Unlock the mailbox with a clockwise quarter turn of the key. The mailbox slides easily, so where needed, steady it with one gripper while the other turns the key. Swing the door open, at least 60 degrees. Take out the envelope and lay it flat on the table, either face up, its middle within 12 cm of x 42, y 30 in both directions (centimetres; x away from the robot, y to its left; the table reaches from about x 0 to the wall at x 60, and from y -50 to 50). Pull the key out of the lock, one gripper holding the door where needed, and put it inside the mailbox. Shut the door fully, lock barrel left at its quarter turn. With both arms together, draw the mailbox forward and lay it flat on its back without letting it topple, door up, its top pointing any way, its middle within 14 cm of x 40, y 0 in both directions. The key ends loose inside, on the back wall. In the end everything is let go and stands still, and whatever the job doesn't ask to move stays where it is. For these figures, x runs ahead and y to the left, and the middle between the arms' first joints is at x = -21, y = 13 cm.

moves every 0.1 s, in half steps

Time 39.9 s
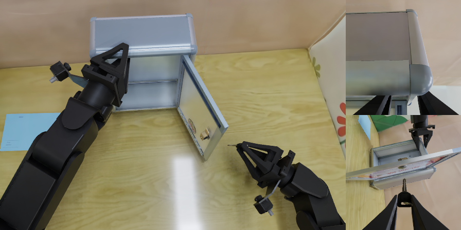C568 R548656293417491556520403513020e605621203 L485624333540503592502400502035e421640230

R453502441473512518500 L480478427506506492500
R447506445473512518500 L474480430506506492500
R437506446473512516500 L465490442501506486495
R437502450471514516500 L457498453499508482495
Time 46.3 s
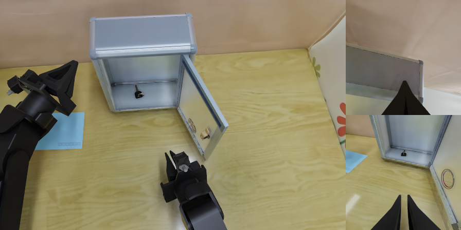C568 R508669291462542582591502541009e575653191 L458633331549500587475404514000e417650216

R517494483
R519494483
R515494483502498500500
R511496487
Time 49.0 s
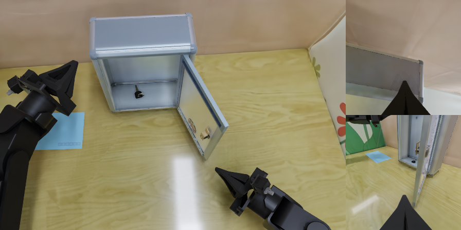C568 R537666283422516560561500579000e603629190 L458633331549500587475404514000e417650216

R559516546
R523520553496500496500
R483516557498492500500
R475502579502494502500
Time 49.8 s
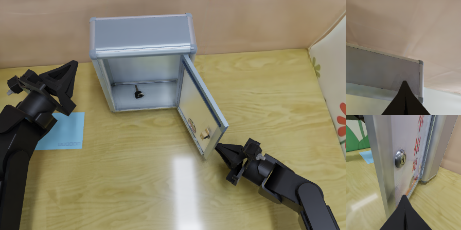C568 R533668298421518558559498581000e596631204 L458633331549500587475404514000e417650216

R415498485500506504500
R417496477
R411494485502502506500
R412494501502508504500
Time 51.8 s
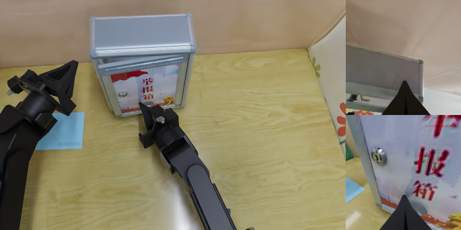C568 R490669325444517581583500556000e557649220 L458633331549500587475404514000e417650216

R479500543500502500500
R483500525
R481500511
R499490482
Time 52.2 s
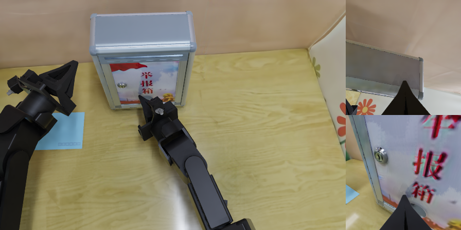C568 R489668328445517582583500556000e555647222 L458633331549500587475404514000e417650216

R514478459
R527466441
R568458466500496498500
R591438493498494498500
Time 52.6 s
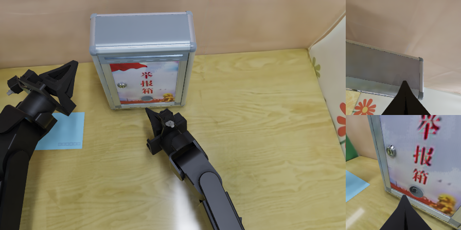C568 R494666319443520579581503558000e562650214 L458633331549500587475404514000e417650216

R607418514502496496500
R605414516504496496500
R597420516502494494500
R595424518502494494500
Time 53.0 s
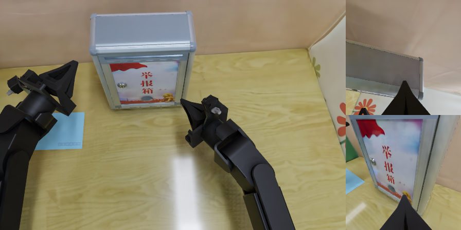C568 R517652320439523575578502563000e578641214 L458633331549500587475404514000e417650216

R579420547502498496500
R562420572502500498500
R532438574
R521468557
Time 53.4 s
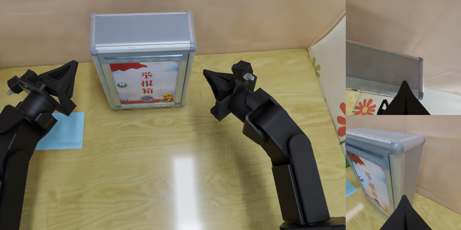C568 R527636331437521575577499564000e583632222 L458633331549500587475404514000e417650216

R508496539
R500504530
R494496528
R489488523
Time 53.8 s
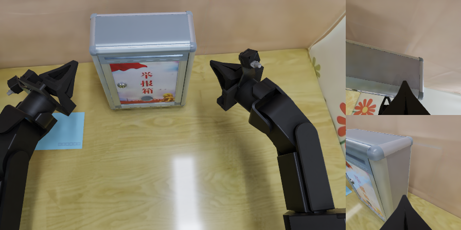C568 R530636335439523576578500563000e582630225 L458633331549500587475404514000e417650216

R485494521
R481498519
R479498519
R479494519
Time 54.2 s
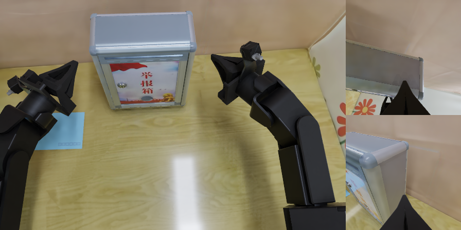C568 R531634337439523576578500563000e582628228 L458633331549500587475404514000e417650216

R481498515
R481502509
R480504505
R480504505
R480504505
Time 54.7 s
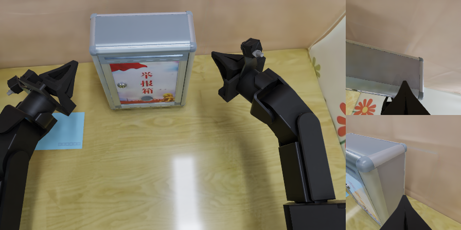C568 R531633339439523576578500563000e581627229 L458633331549500587475404514000e417650216

R480504505
R484500503
R494498504
hold
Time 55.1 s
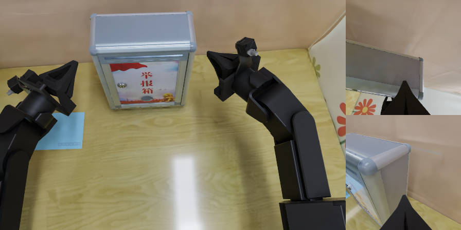C568 R528634339438523575577500563000e580627230 L458633331549500587475404514000e417650216

hold
hold
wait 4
R483502513494504496500 L514504527
R467504524490508493500 L529508554500502500500
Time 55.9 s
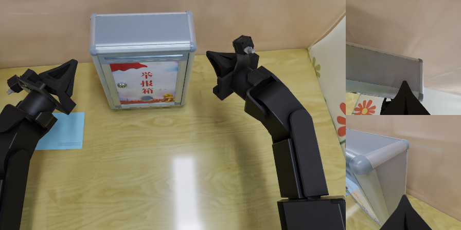C568 R527635341441527576579500561000e579627231 L458634334548499588475404513000e417649217

R459494522496504498500 L533508554
R465494510498502498500 L538496534
R482502507 L537496516
R474500500 L541498510
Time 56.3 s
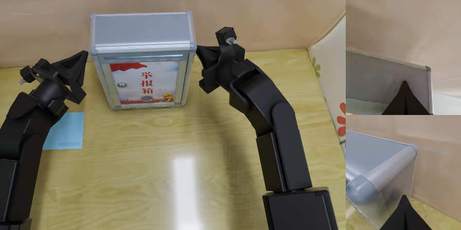C568 R522635344443530577581500559000e574628234 L462635339549500587474404515000e420646223

R466496498 L542490508
R462494492 L542486504e507488514
R455494485504496502500 L542484502e505490514
R435492478506492504500 L554486495502508500500
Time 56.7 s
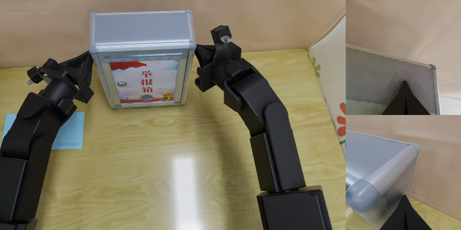C568 R521635345447531579583499556000e572629234 L465636340546501589474404514000e422645224

R414490469508488506500 L567484490502508500500
R416478461509484511500 L565470482502510500500
R420464455509480511500 L566458472502512498500
R423458441513476513500 L567450456504514498500
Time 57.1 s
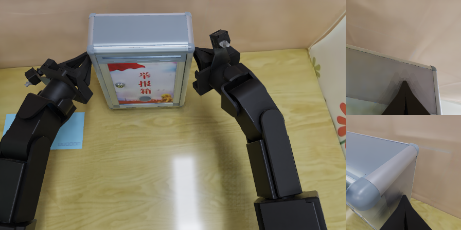C568 R520635342448529580584500554000e572632232 L464636339543505590476404517000e421646223

R426450432517472515500 L567444444508516498500
R434448424519470517500 L572440436510516499500
R438446424521472517500 L574438434508516498500
R442448423521474519500 L574436430510518499500
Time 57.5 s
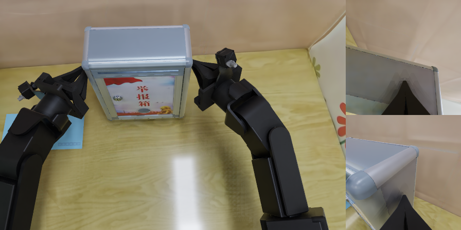C568 R519634333440519577579504561000e576636225 L463636330543510590479404520000e420650216

R443452419521472519500 L572436430512518497500
R445460417519474515500 L572438428512518497500
R449464417515478513500 L574440428510518497500
R451462415511480511500 L572440428510518497500
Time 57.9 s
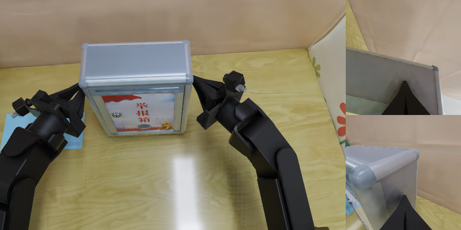C568 R519633322434511574575507565000e579639216 L464635319543512590482404522000e418654209

R451458415510482507500 L570440428510520495500
R451456415508484504500 L568442426510520495500
R451458413508484504500 L568444426510518495500
R455458413508484504500 L568446426510518495500
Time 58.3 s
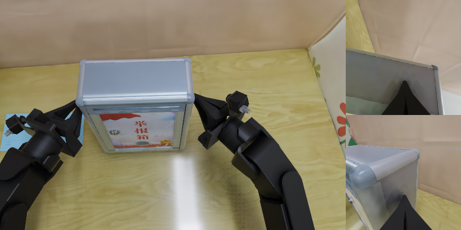C568 R519633313434512574575508566000e581642209 L464634310543514589484404523000e417657203

R455460413508486504500 L567450424510520495500
R455460413508486504500 L565450424510520497500
R455460411506484504500 L563452423508518496500
R459460411508484502500 L564452426508518494500e521512475
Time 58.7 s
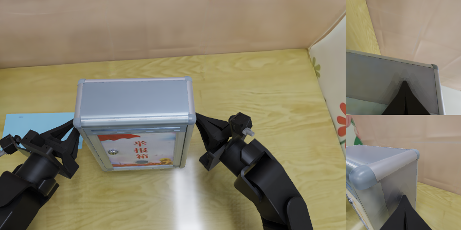C568 R519632301434515574575511565000e584645198 L464634298543517589487404524000e416660195

R461458412508484502500 L562452425508520494500
R459460409506484504500 L558452425506518492500
R457460409508486504500 L556452427507516490500
R459466411508486504500 L554458427507516488500
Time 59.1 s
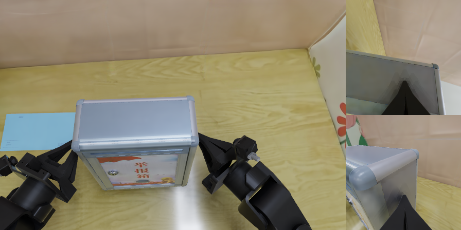C568 R520632292435516574576512564000e586646190 L465633289544519588489404526000e416661189

R461474412506484504500 L554466429505516488500
R463482418502484502500 L554476433503518490500
R462484424502486502500 L552478439501518490500
R465488452498486504500 L546484467495516488500e532506494
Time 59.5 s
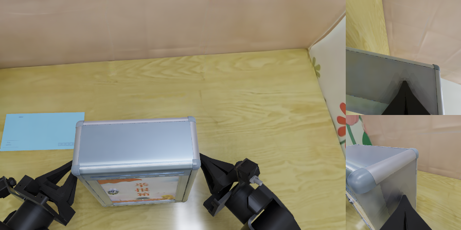C568 R521634283435519574576514563000e588646182 L465635279545521587488405530000e417663181

R463496476490484503500 L541492492491514487500e539504514
R464494506486486501500 L543490525485512487500
R462494526482488501500 L544488543481512489500
R462500532480488501500 L545490553478512491500
